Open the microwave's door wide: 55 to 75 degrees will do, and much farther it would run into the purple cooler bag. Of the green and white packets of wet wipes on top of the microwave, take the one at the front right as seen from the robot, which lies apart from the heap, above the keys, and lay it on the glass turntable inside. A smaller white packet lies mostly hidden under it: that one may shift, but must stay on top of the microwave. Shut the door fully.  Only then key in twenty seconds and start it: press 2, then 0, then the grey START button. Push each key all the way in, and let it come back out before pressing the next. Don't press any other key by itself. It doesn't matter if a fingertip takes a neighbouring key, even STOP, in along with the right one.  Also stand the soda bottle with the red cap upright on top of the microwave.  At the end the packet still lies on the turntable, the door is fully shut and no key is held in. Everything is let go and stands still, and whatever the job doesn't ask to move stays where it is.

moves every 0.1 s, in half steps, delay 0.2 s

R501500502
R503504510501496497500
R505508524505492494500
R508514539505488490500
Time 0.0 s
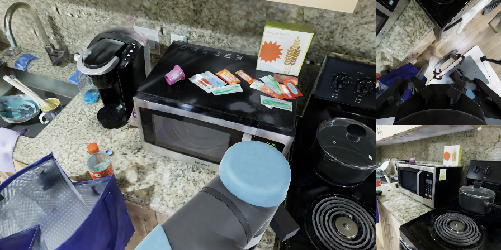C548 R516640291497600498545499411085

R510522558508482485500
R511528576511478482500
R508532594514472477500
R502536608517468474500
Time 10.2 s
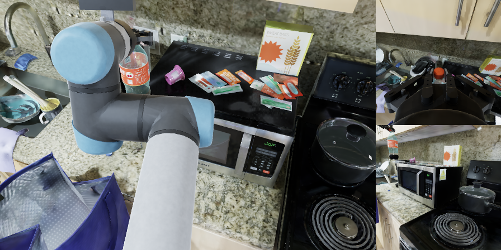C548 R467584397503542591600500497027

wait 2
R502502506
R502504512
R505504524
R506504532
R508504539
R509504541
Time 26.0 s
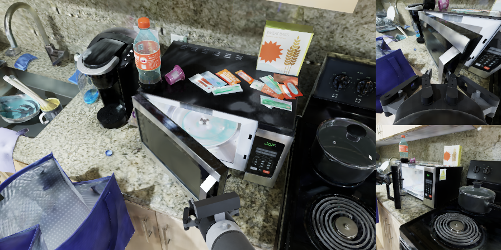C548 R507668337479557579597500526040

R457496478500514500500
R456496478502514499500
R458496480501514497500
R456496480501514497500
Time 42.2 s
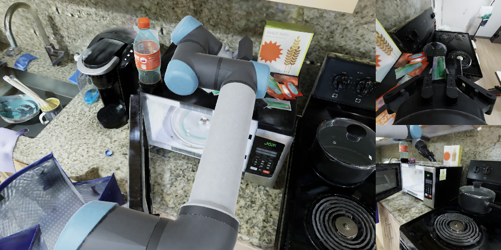C548 R553632393577564490487500401031

R431428398501450496490
R428426397501448496490
R421418386501442496490
R414410378500436494490
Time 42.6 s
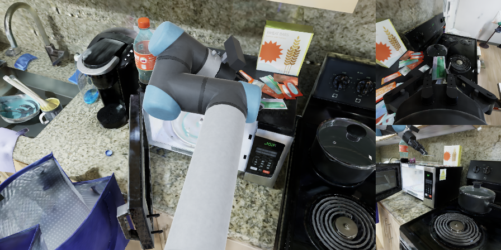C548 R544622381578562508509501400031

R408406373500434494490
R430428402501448496490
R433432406501452496490
R434434408501456496490
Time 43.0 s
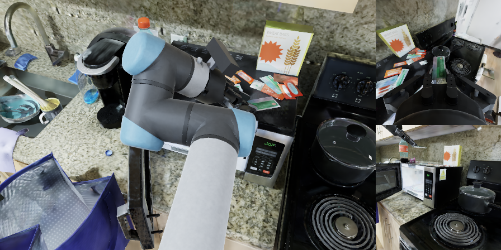C548 R533611366574561528534500406031

R451450429501468497490
R466466450501478497490
R482482470501488497490
R493492485499494498490
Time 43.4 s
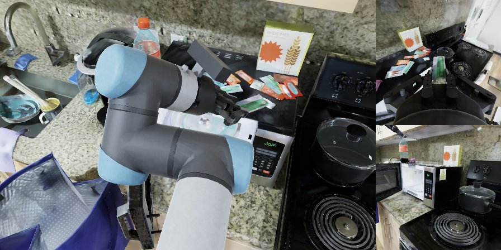C548 R526603357569560540549500413031

R500498492
hold
hold
hold
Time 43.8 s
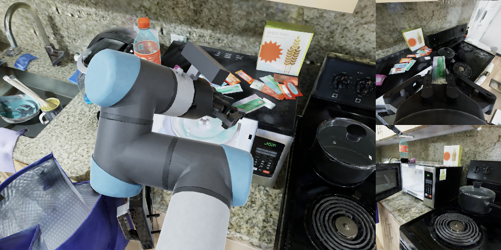C548 R525602355569560542552500414031

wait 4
R500510506501498502490
R501534516499492504490
R500570534498480507490
R499614551497468509490
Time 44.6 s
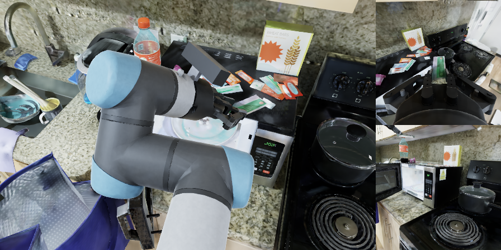C548 R525603355568560542552500415031

R496654562495454512490
R492686568495442512490
R483706566499432511490
R474714556502424508490
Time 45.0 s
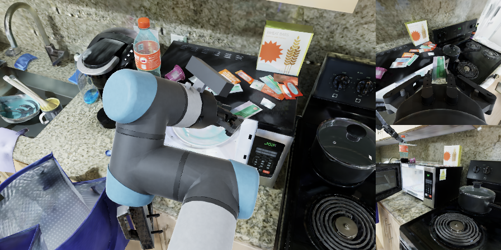C548 R525617361559563550564502423031

R462712539508418504490
R450700520512414498490
R439680498517414493490
R429656480520418490490
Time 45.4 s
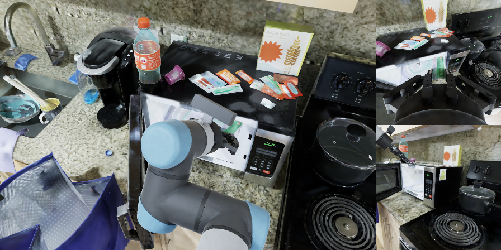C548 R522642368538564567585505447031

R425630467523424487490
R424602459522434485490
R433578458521446485490
R447554464515460489490
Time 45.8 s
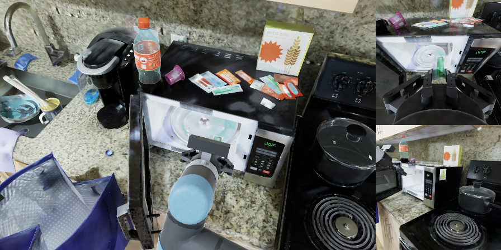C548 R514660365516556581598504478031

R463534476510474493490
R479520486505486496490
R487512493502492499490
R494506495
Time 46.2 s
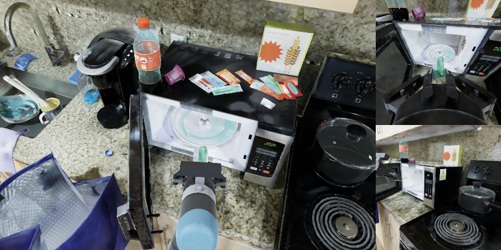C548 R508666361505550586600500494031

R497504499
R497504499
hold
hold
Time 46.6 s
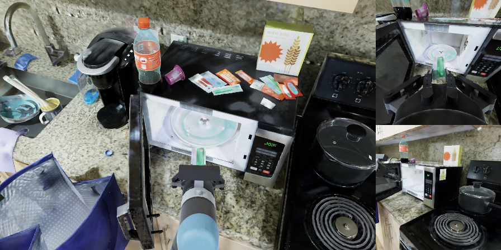C548 R507667361504550586600500496031

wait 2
R504502513
R515506550
R531516601
R543532660
R549556711
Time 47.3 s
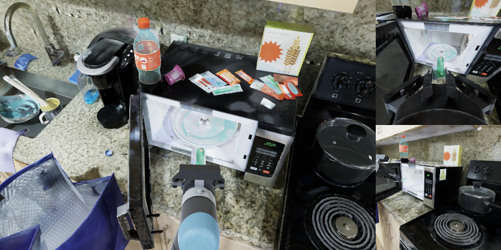C548 R508668364503551586600501496031

R545586746
R530574698
R521596701
R509608690
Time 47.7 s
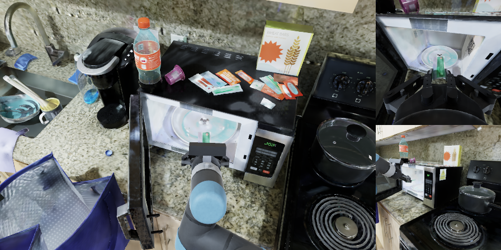C548 R514675388503551586600501496031

R501614678
R495598646
R493570600
R494542561
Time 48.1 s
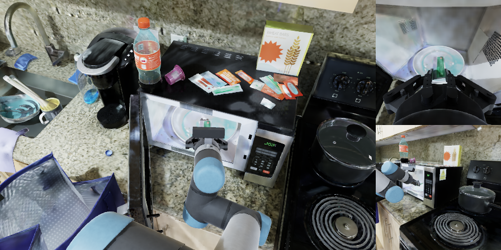C548 R516688410503551586600501496031

R496520533
R497508518
R499500509
hold
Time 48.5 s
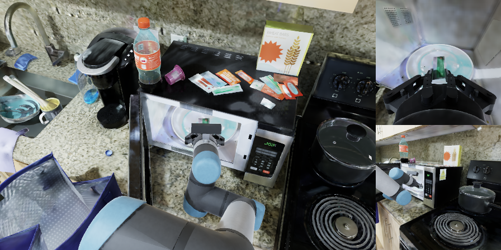C548 R515693417503551586600500496031

R499494498
R500494494
R500496494
R500496494
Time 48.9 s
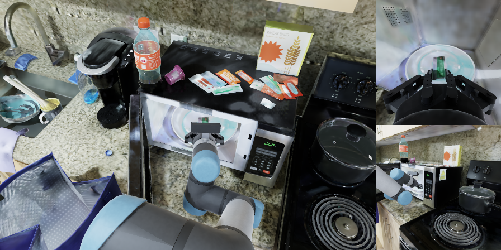C548 R515694418503550586600500496031

R501496496
R501494497
R501496497
hold
hold
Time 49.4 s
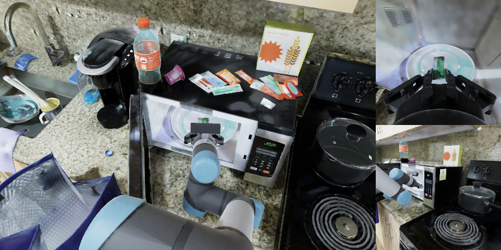C548 R515693418503550586600501496031

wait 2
R501506502
R501510502
R501514502
R501520502
R501518502
R500516500
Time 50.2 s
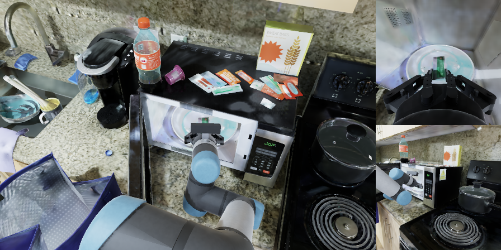C548 R515693418503550587600500496031

R500514500500500500522
R500512500500500500522
R500512500500500500522
R500512500498500501522
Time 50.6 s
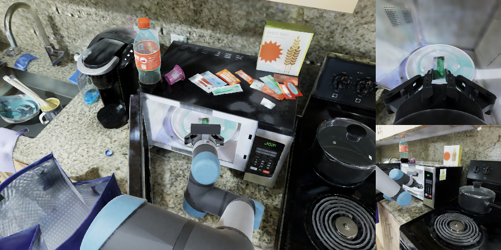C548 R515694418504550587600500496031

R500512500498500501522
R500510500498500501509
R500508500
hold
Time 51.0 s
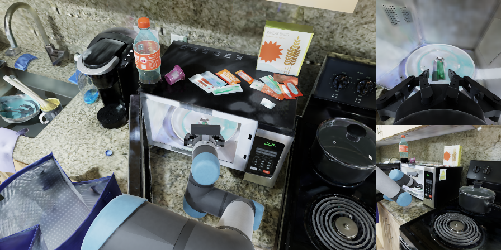C548 R515695418504550587600500496053

hold
hold
hold
hold
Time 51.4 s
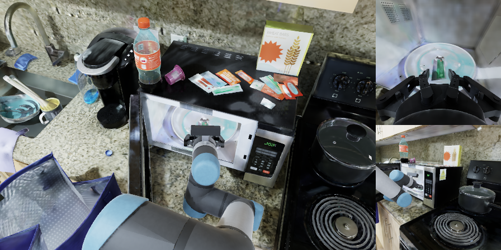C548 R515696418503550586600500496053

hold
R500486485
R499478471
R498456440497500499500
R496438411
R495418382494500500495
R493404362492500500495
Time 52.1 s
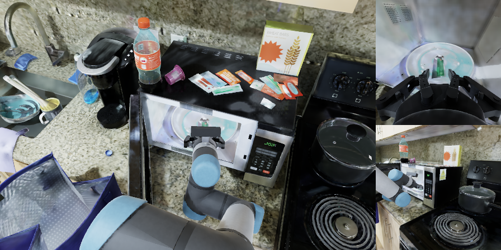C548 R515693413504551586600500496053

R492396347490500501492
R492418379492500500492
R492416375492500500494
R485414379490502501491
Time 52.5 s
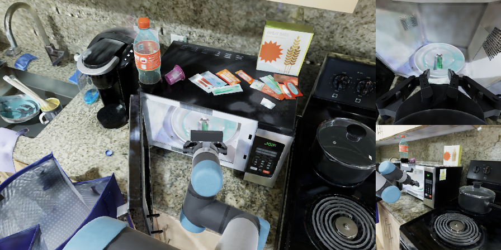C548 R514683397503554584600500496048

R479404372489504499493
R454392386485510500483
R432382404484516501483
R406376427482524502472
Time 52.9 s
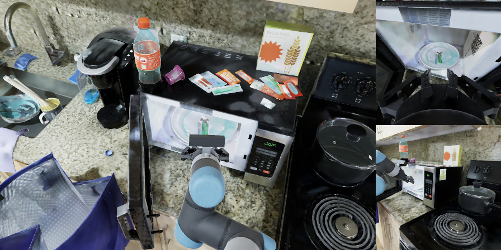C548 R512672383504558581600500495042

R385370448480528504475
R405398465484524503468
R397394473484526503475
R390392476484528503481
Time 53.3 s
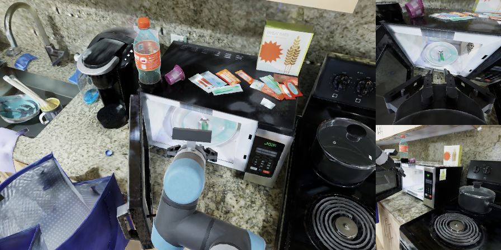C548 R501659375511565575599500485022

R373386477482532503486
R398408481487526504491
R389406480487530504500
R378404479489534504500
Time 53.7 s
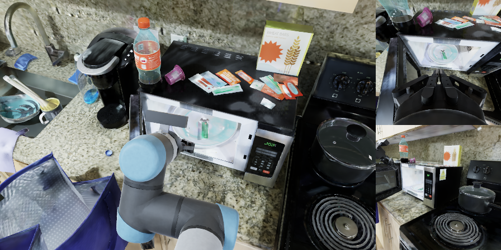C548 R489647372519571568596500473003

R363398478487538506500
R390418482491532505500
R385420481491532505500
R383420480491532505499
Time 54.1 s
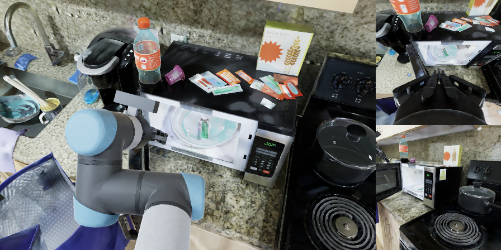C548 R474637370526575561592500460001

R394430483491530505499
R407438485493526504499
R436456489494518502499
R460472493496512501499
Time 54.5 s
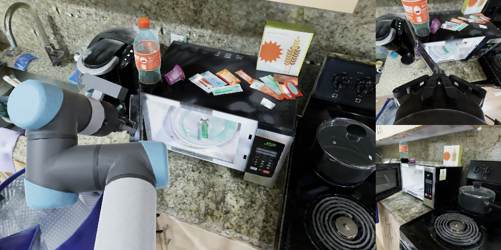C548 R462628368532578554586500449001

R478484496498506501499
R487490500
R494494500
R496496501
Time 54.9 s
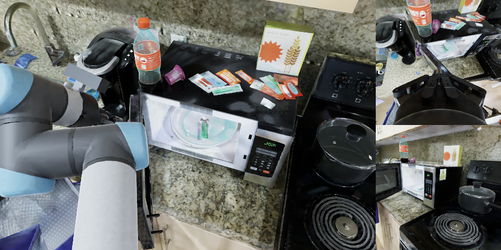C548 R457625367534579551583500445001

hold
hold
hold
hold
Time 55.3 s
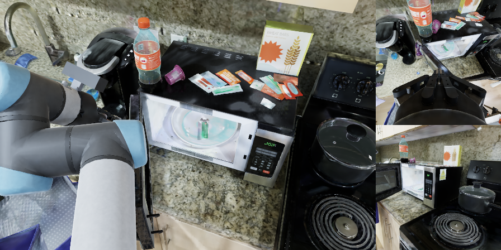C548 R457625367534579551583500445001

hold
R499552503499508503499
R496646501494524506499
R495694497492532507499
R494672495492528507499
R496624493493520504499
R498572494496512501499
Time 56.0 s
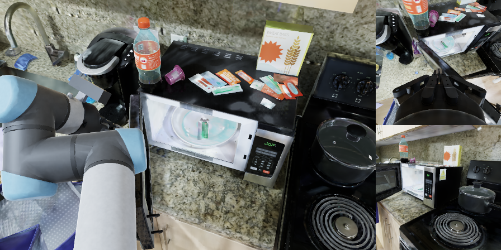C548 R456640368537581546578500437001

R501538496
R501520497
R501512497
R499506498
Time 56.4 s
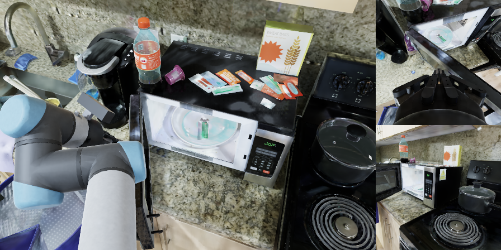C548 R456649367538582543575500434001

hold
hold
hold
hold
